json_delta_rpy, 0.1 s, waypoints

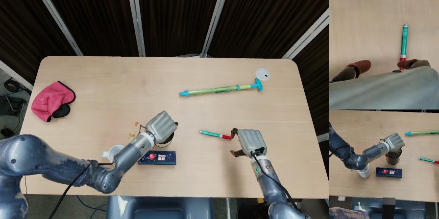R 382 -276 126, 4 45 -89, 100 -7 1, 46, tips -6 92 122, -15 131 143, -20 84 86, -32 86 70, -46 89 58. L 407 4 161, 1 1 -100, 67 -74 0, 83, tips 3 77 134, 16 145 142, 21 81 89, 33 83 70, 50 84 62. Camera 217 -14 892, 36 2 -93, 5 -100 0

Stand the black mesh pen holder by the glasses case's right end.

{"right": {"position": {"x": -0.1, "y": 0.0, "z": -0.1}, "rotation": {"roll": 0.1, "pitch": 0.1, "yaw": -0.2}, "grip": 0.44, "thumb": {"thumb_x": 0.0, "thumb_y": -0.1, "thumb_z": 0.1}, "index": {"index_x": 0.0, "index_y": 0.1, "index_z": 0.0}}, "left": {"position": {"x": -20.2, "y": -36.2, "z": -1.4}, "rotation": {"roll": -0.3, "pitch": 0.2, "yaw": -4.6}, "grip": 0.61, "thumb": {"thumb_x": 0.0, "thumb_y": -0.2, "thumb_z": 0.1}, "index": {"index_x": 0.1, "index_y": -0.7, "index_z": 0.1}}}
